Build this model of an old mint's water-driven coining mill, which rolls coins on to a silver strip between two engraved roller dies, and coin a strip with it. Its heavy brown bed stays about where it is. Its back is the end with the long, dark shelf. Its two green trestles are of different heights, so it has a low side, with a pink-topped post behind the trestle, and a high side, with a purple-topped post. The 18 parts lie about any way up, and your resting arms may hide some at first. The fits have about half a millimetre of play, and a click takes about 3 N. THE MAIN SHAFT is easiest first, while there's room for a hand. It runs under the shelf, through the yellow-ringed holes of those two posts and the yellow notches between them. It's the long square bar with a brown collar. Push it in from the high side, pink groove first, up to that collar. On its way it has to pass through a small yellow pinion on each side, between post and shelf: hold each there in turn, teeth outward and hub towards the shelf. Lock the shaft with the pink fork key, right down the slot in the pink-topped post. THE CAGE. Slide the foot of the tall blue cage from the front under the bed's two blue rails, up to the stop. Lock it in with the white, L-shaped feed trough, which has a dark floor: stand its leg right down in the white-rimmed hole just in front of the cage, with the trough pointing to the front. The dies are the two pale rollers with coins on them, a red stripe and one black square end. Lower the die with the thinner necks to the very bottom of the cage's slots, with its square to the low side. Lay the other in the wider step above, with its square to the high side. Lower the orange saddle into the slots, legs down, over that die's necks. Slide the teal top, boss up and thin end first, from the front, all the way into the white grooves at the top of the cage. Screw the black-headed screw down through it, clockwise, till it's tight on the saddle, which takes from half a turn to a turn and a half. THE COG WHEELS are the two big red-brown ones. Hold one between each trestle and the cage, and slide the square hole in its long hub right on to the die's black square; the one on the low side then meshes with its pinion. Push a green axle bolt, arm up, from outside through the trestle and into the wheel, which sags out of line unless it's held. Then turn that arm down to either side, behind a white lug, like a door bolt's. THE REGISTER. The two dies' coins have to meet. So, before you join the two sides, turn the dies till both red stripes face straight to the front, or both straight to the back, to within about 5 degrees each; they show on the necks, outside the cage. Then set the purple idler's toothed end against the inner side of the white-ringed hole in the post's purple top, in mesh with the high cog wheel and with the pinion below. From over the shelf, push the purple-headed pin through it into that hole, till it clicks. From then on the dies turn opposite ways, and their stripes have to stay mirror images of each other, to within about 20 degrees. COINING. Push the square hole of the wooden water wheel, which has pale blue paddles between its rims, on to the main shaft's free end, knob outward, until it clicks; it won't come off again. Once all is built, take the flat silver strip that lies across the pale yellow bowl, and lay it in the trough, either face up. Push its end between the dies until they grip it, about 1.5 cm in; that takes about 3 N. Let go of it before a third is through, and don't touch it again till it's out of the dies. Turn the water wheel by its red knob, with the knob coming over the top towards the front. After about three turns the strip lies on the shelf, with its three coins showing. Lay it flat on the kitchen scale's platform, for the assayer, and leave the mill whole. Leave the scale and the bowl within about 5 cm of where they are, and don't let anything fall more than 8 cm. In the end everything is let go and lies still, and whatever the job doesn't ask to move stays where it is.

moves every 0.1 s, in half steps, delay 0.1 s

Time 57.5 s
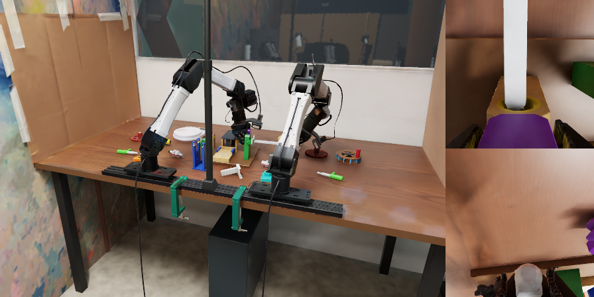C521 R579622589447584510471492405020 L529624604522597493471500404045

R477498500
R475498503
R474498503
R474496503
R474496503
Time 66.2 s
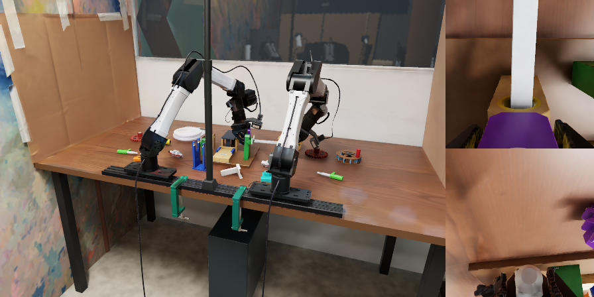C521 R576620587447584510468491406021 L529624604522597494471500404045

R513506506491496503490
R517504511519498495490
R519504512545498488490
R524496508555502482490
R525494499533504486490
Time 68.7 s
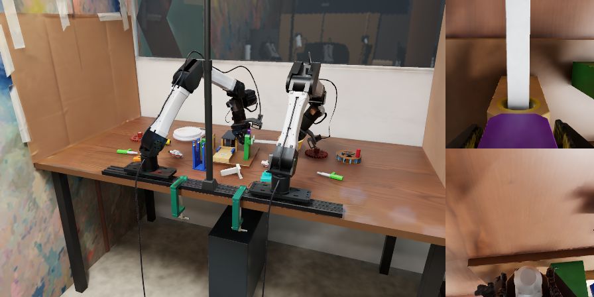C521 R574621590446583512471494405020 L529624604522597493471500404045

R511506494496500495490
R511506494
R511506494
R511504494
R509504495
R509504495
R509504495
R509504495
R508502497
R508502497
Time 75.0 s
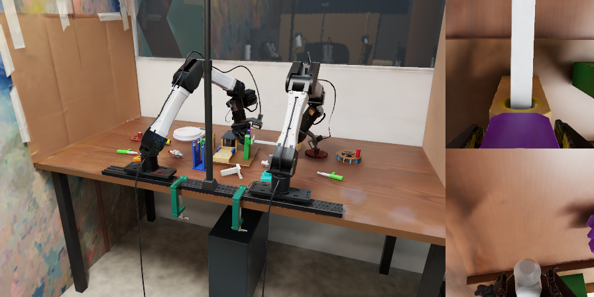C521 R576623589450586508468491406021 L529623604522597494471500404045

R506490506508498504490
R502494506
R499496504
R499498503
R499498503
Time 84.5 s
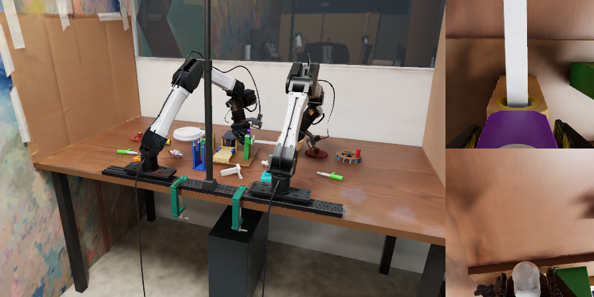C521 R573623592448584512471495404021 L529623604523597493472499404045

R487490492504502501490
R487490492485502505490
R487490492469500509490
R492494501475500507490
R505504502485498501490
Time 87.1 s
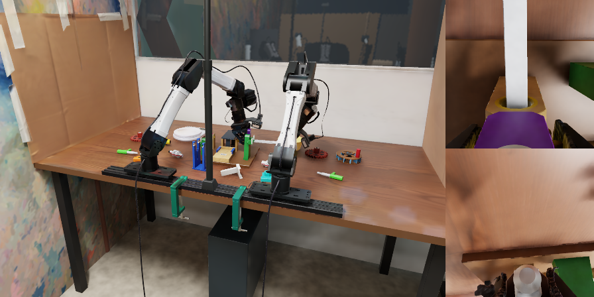C521 R568621593445583512471495404020 L529623604523597493472500404045

R509502497
R508502497
R508502497
R506502498
R506502498
R504502499
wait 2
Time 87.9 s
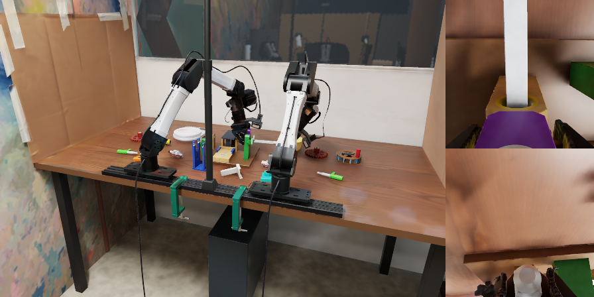C521 R569621592446583512471495404020 L529623604523597493472500404045

hold
hold
L502500499497500499516
L502500499497500499516
L503498501499500498514
L504494501
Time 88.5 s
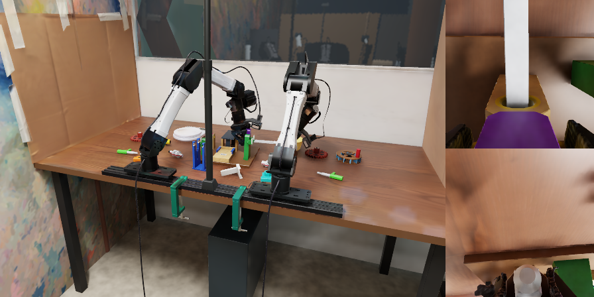C521 R569621592446583512471495404020 L529624604522597492472499404060

L506490498
L503490497
L499472498
L496454501
L494424506
L498396518507500489500
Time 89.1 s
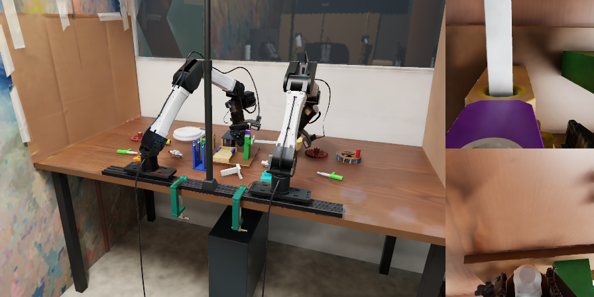C521 R569621592446583512471495404020 L526624603519598490472495404060

L502400516509500488500
R496500499 L490398519512502485500
R489500500501502502490 L474400522515502484500
R487498498 L468410522514502486500
R482498498 L449430523517502488500
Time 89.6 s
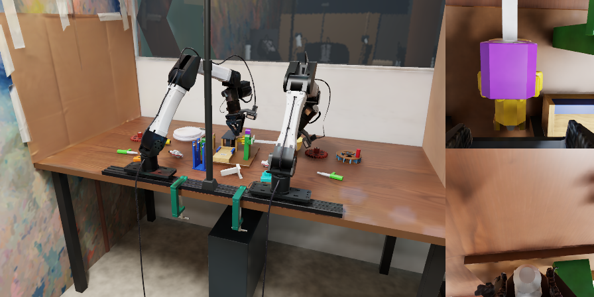C521 R569622592446584512471495404020 L521611605520598491474497404060

R478500497501502504490 L434456517516504492500
R474500499 L419470517515504495500
R476498498500502506490 L445474518515506495500
R470498500498502507490 L445478518518506496500
R467498501500502506490 L438484518519506495500
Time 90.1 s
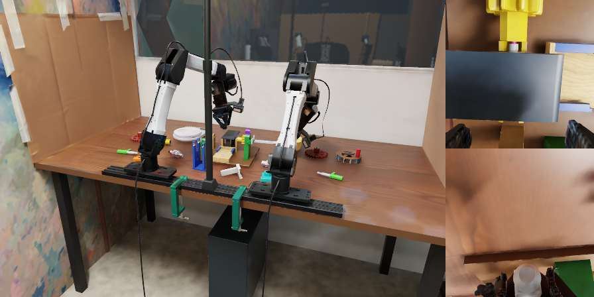C521 R569622592447584513470496405020 L508606608522597496474502403060

R461498504500502506490 L419488518518504498500
R465498502500502506490 L439482520518504498500
R465496502498502507490 L441484519518504498500
R465494502498502507490 L437488519519504500500
R461494504500502506490 L418492519520502501500
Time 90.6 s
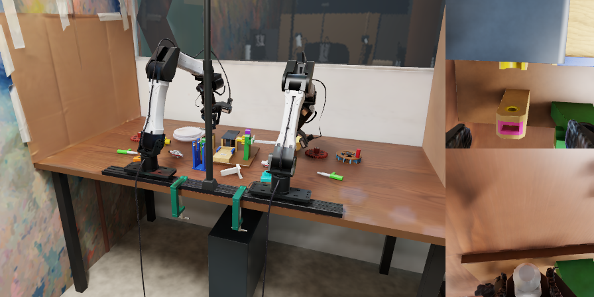C521 R566622593447584512470495405020 L494607611523597502474508404060

R465494502501502508490 L440488517517502500500
R465494502501502508490 L440488517517502500495
R465494502501502508490 L435492519518502502495
R459494504501500508490 L418494521518500504500
R463494503501502508490 L440490517518500502500
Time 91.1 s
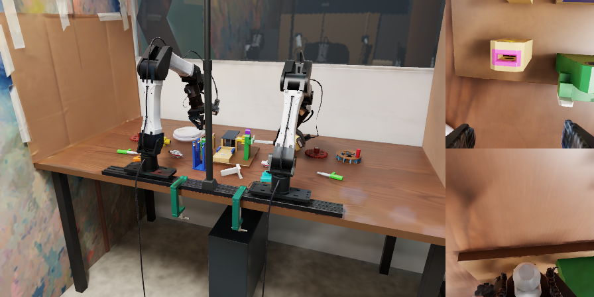C521 R563622594448584512470495405020 L479608614521597509476514404056

R465496502501502508490 L440490515518502504500
R465496504501502508490 L434492517517500505500
R464496507499502509490 L418496519517498507500
R466496506499502509490 L438492518515500505500
R472496504501502508490 L440492515515500507500
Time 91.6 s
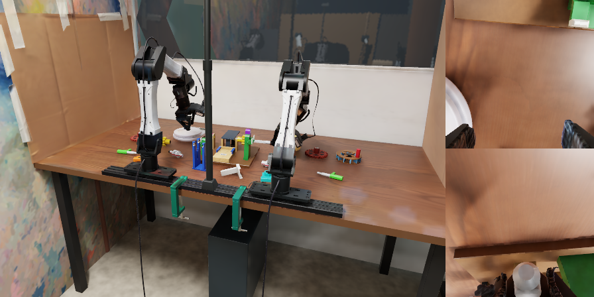C521 R560622595448585512470495405020 L465610618518597516480520404056

R475496503501502508490 L432494518517500507500
R477496502502502510490 L418496519518496508500
R477496502502502510490 L437494514513498508500
R479496501501502508490 L440496515512500510500
R482494502501502508490 L435502519514500510500
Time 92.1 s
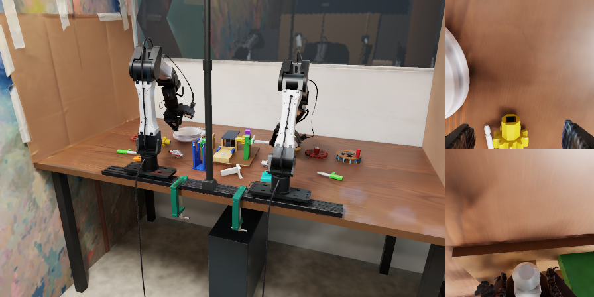C521 R559622595447584512470495405021 L451611620514597522483524405056

R485494501500502506490 L418506521515496512500
R489494500 L439504514510498511500
R494494500 L450510514508502510500
R496494501 L459518517510502509500
R496494501 L457528518507500508500
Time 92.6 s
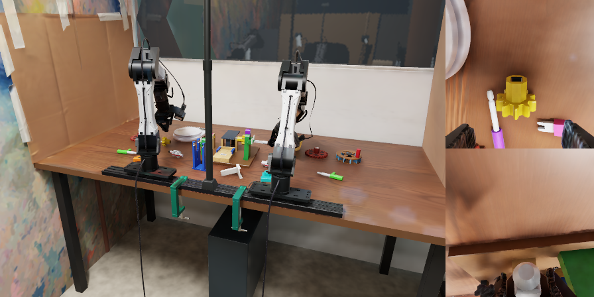C521 R558623595446583512469493405021 L438613624509595529484530406056

R498494501 L465532510501500508500
R498494501 L471528508500502506500
R498494501 L479524507
R498494501 L488522507
R496494501 L493524505
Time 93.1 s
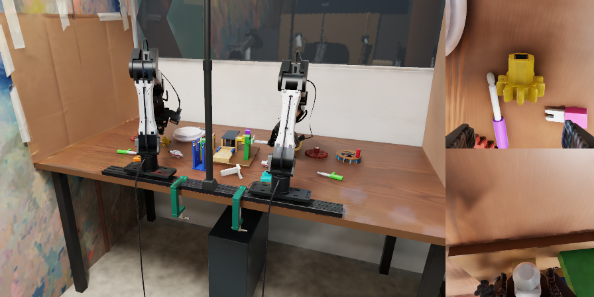C521 R558623595446583512469493405020 L433618627506595531484531406056

R498494501 L495524504
R498494501 L493522505
R498496501 L493522505
R498496501 L494516502
R498496501 L496512499
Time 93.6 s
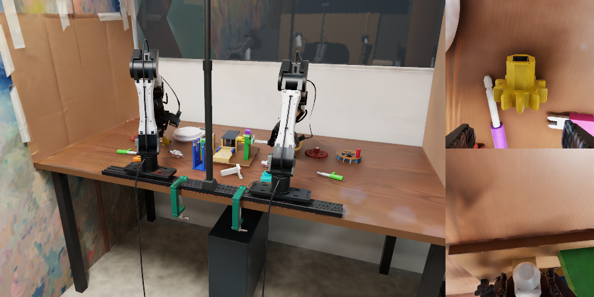C521 R557622595446583512469493405020 L432621628506595531483531407056

L496506501
R498496501 L496506501
R499496503 L496506501
L496504501
L497504499
L497504499
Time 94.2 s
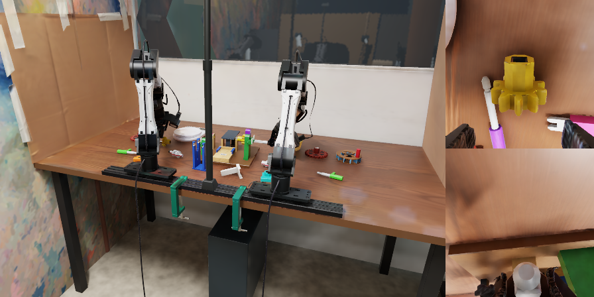C521 R557622595446583512469494405020 L432622628506595531483531407056

hold
hold
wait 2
L506520506
L512538509498502501500
L515546505494502500500
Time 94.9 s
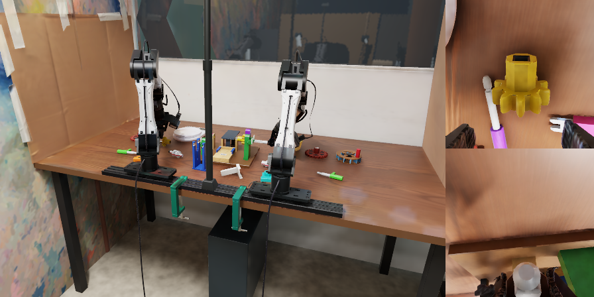C521 R557622595446583512469494405020 L431624629505595532483532407056

L514542503494502500500
L513530508
L513524508
L513520506
L512518504
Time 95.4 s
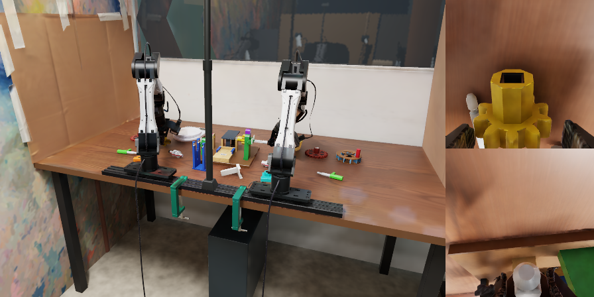C521 R557622595446583512469494405020 L431632631504595530482530406056

L513514506
L513514508502500499500
L512514510
L513510506
L511506500
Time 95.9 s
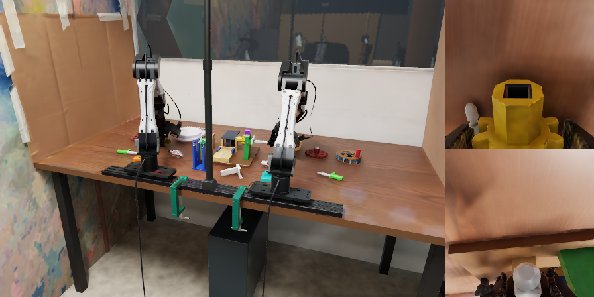C521 R557622595446583512469494405020 L431635633504595531482531407056

L511502500
L511500502
L511500502
L511500502
L511500502
L511500502
L511500502
L511500502
L511500502
L511500500
L511500502
L511500502
L511500502499498498485
L511500500499498498485
L511500500501498497493
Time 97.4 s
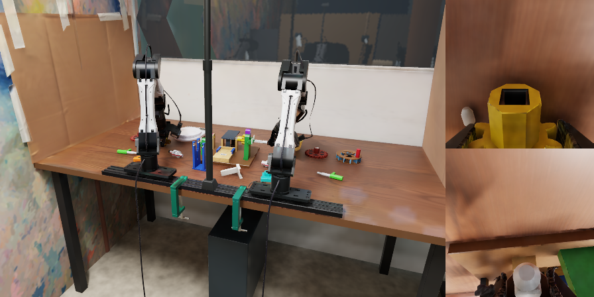C521 R557622595446583512469494405020 L432635632504595530482530406046

L509498501
L509500501
L504500499
L502500499499500498460
L502500499499502498460
